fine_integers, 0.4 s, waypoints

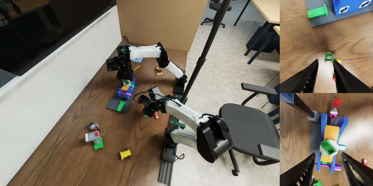R 395 -40 154, 5 -13 -99, -98 -17 -3, 64. L 202 117 87, 47 -15 -87, -29 -96 0, 36. Camera 117 508 782, 19 -59 -79, -95 -31 0
39484,-4041,15373,23477,-19725,1892,6417,20172,11701,8708,29330,-4330,7735,3584

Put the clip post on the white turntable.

39444,-4053,15337,23419,-19720,1787,6405,20051,11689,8648,29238,-4336,7902,3672
